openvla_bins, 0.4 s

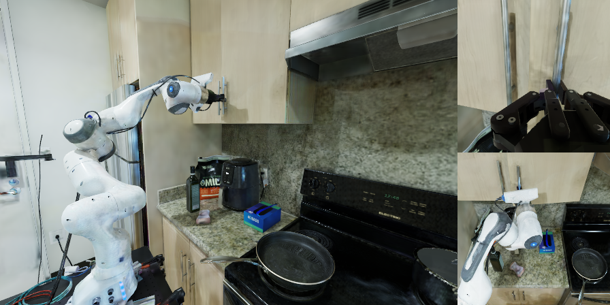R -30 -300 1035, 59 -11 80, 80 6 -59, 13. Camera 576, 1 -99 -15

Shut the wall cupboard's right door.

137 127 138 129 131 129 1
